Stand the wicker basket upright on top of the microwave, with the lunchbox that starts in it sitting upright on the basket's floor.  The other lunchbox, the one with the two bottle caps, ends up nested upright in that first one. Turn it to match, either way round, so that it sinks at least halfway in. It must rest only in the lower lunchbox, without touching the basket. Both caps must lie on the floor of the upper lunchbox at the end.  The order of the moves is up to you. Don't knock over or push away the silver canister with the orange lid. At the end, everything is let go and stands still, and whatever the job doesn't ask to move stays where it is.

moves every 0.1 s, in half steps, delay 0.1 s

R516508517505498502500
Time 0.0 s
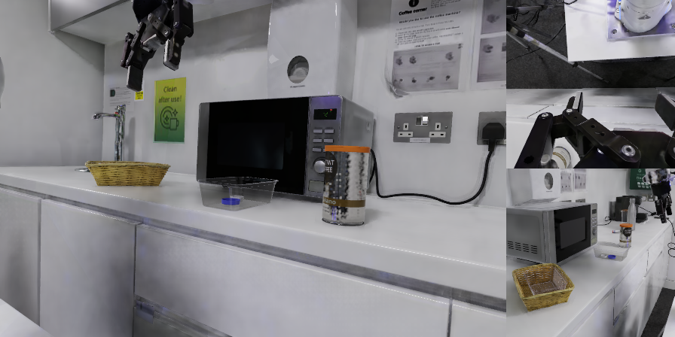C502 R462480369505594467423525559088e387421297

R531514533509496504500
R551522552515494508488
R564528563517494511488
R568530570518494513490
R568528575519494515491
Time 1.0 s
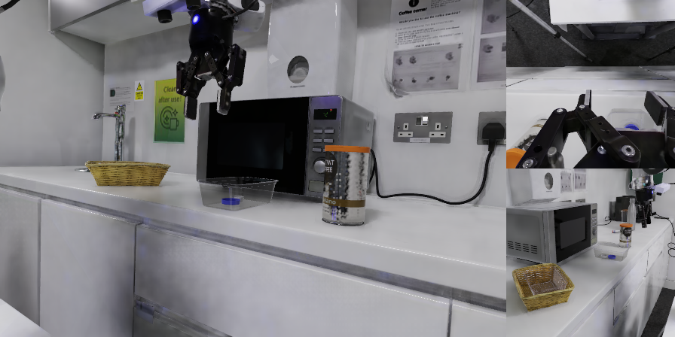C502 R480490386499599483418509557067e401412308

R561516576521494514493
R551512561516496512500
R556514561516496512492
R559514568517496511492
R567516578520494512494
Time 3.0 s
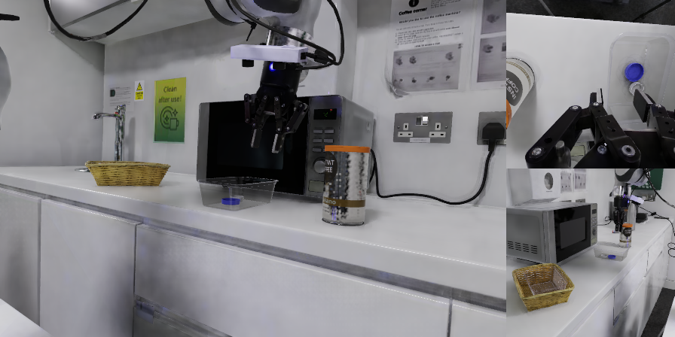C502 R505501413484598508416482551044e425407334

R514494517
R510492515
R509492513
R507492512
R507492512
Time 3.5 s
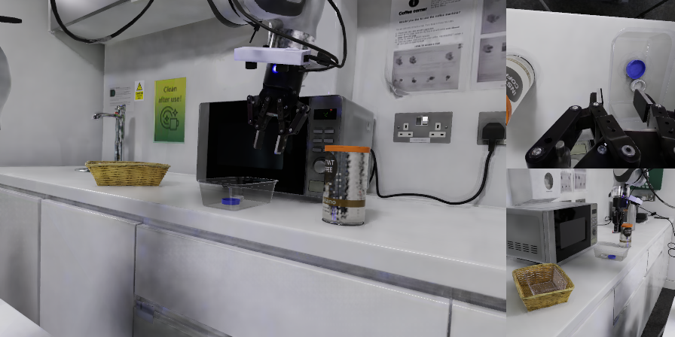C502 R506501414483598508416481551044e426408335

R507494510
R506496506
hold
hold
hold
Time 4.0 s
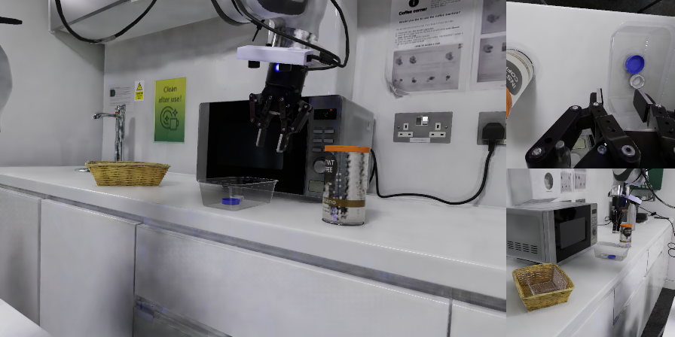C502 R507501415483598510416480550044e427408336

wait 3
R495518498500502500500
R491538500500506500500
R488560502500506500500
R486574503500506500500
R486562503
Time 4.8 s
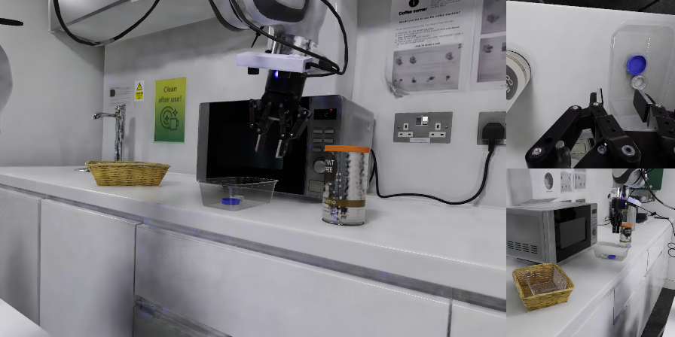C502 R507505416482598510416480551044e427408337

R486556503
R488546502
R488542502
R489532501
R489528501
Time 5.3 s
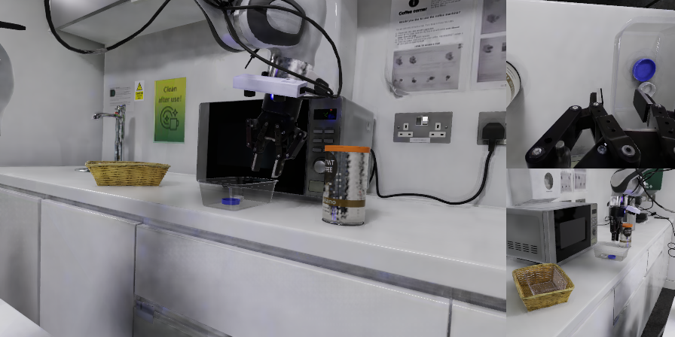C502 R506514416482598510417479552044e429408340

R489526501
R489526501
R490524499
R490524499
R491524500
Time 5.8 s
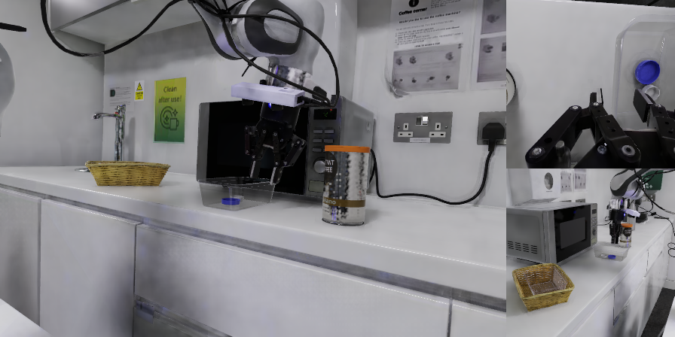C502 R505517417482598510418479553044e430409341

R491520500
R491518500
R491512500503500496476
R491510500503500496476
R490508499501500497479
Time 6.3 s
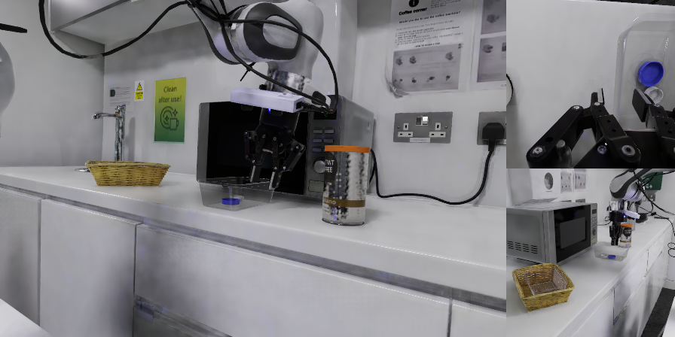C502 R505519417482598510418480553036e430409341

R490508499501500497488
R490504499
R494502497
R495498496
R497494495
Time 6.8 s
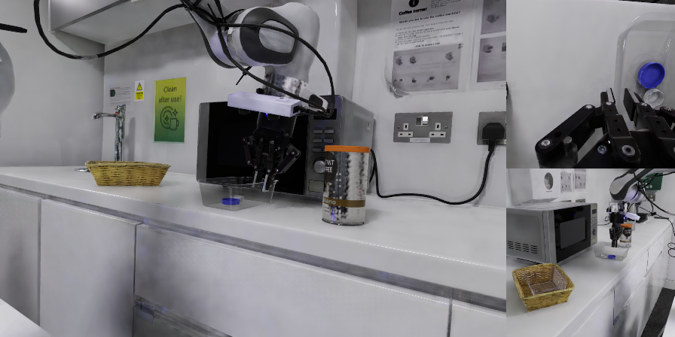C502 R504521417483598510417480552020e430409341

R500494496
R500496496
R501498497
hold
R502502499498500501480
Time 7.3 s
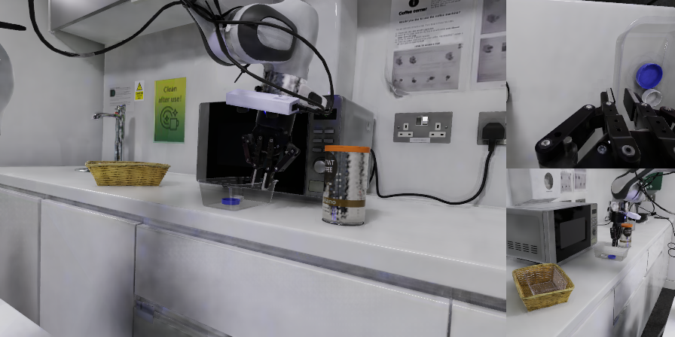C502 R504520417483598511417480552020e429408340

R502502499498500501480
R502502499498500501483
R502502499498500501492
R502502499498500501492
R502502499498500501492
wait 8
R496478505500502500492
R490456507500504500492
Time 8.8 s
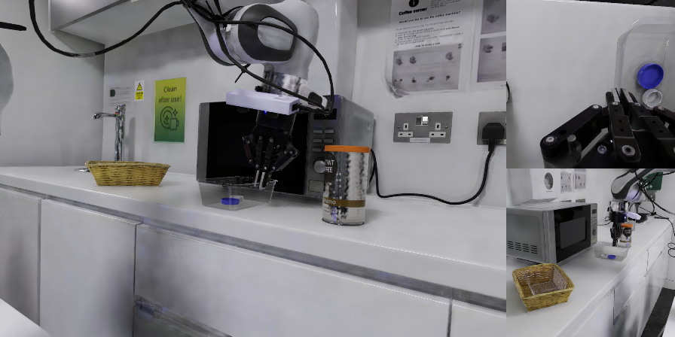C502 R504520417483598511417480553008e429408340

R462428527500510500492
R435404544502514499492
R418406554503516496492
R410416553503516496492
R411432546503514496492
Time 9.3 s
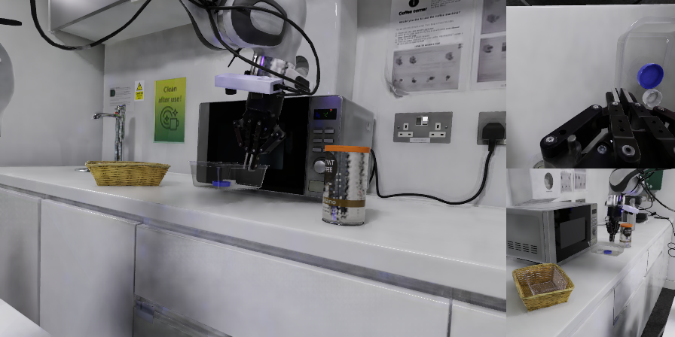C502 R496510423483598511422480559008e426408338

R434456529503510496492
R436466528504510498492
R432472530504512498492
R420472537504514498492
R429476529504510498492
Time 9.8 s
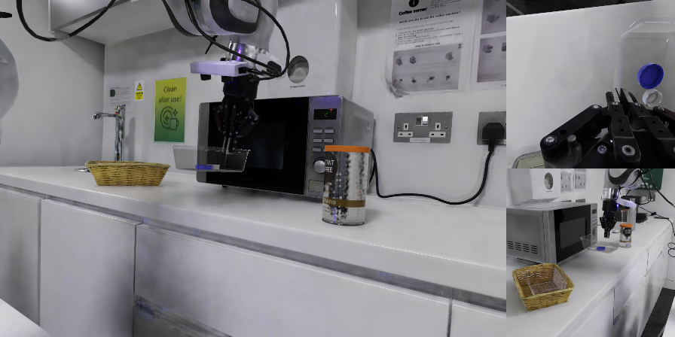C502 R484503432484598511427481565008e421407334

R427474533505510497492
R425474534506512499492
R418474542506514499492
R431478533506510499492
R430478538508510498492
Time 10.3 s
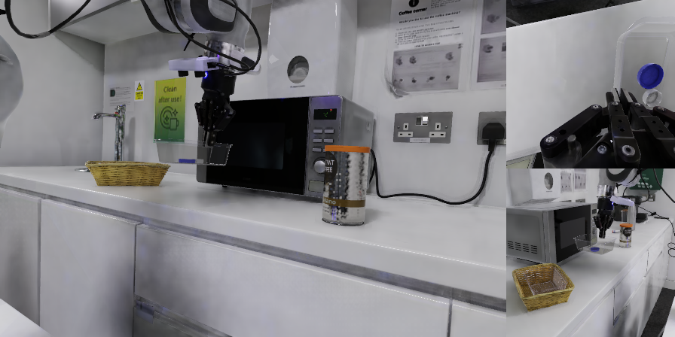C502 R472500439486598511432482571008e418407333

R428476543509512500492
R422474553509514500492
R436476546511512499492
R435474551511512499492
R432472555512514501492
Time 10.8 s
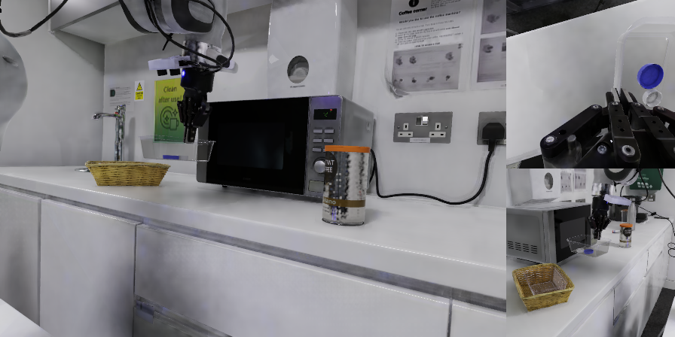C502 R460498446488599511436484575008e416407333

R423470564510516501492
R438474554510512501492
R437476559510512501492
R435480565508512502492
R426480574508514502492
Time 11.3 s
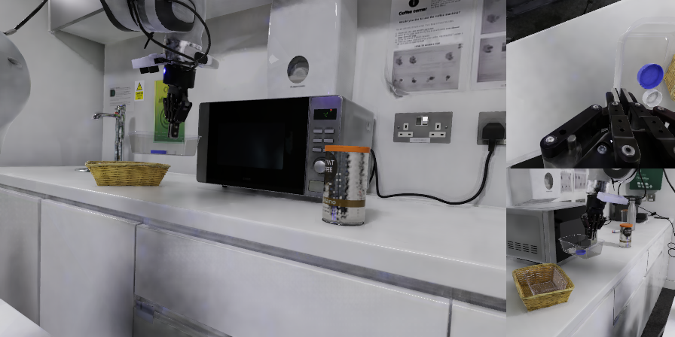C502 R448495454489599513442483580008e415407334

R441484564508510502492
R440484566508512502492
R440484569507512501492
R432482576507514501492
R444484564507510501492
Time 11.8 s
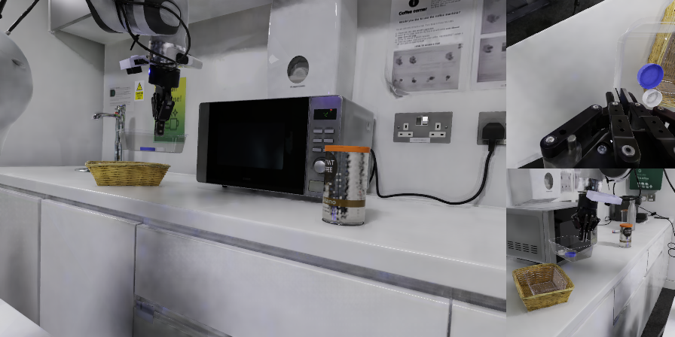C502 R437494463489598514449482584008e415407339

R445486566506510499492
R444486569506512499492
R434486576505514497492
R447488565506510499492
R447492565506508499492
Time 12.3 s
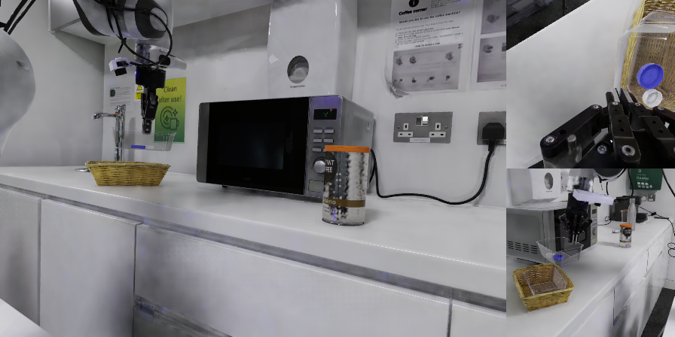C502 R425493473490598515455482588008e416408345

R453494560506508499492
R454494559506508499492
R457492555508508498492
R460492549508506498492
R471490539506504499492
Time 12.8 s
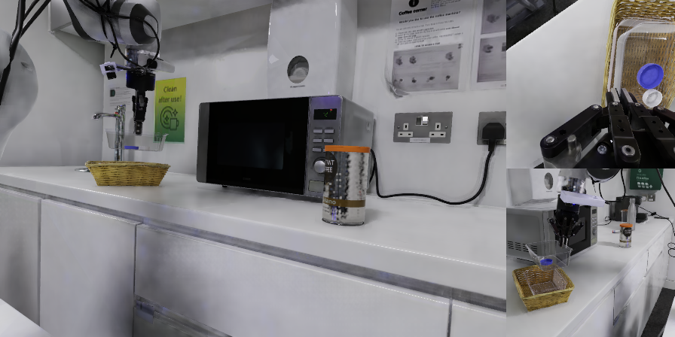C502 R417494481492598515460482590008e417410352

R477494533506504499492
R481496528506502499492
R480500527506502499492
R479500528506502499492
R479500528506502499492
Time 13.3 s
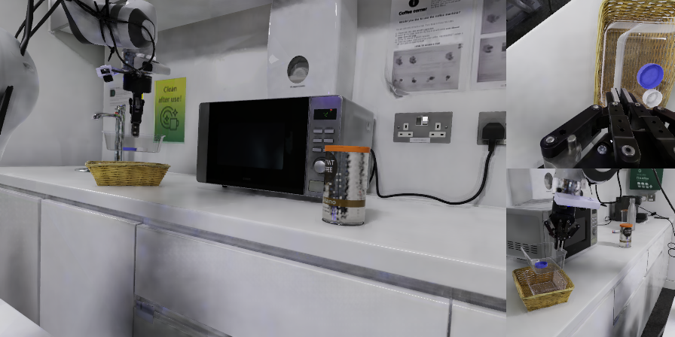C502 R414495484492598515462483591008e418411355

R479500528508502498492
R481496524508500498492
R485494519508500498492
R488490516506500499492
R490488515506500499492
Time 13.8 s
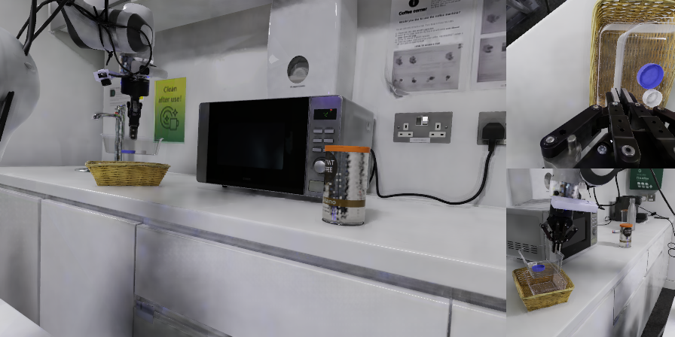C502 R412497486492598516464483592008e418411357

R490486515506500499492
R491488514506498499492
R492490511506498499492
R495494507
hold
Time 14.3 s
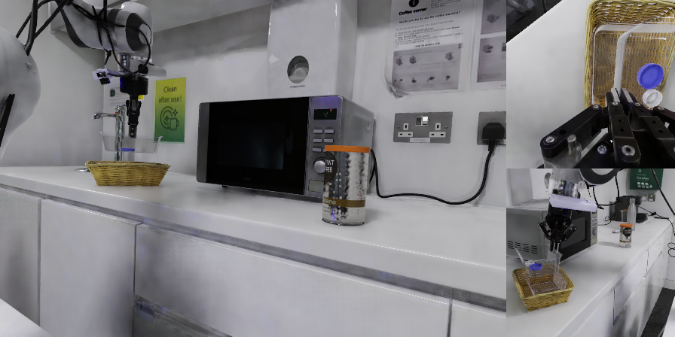C502 R411496487493598518463481591008e418411357

hold
R504500498
R504500498
R503500496
hold
hold
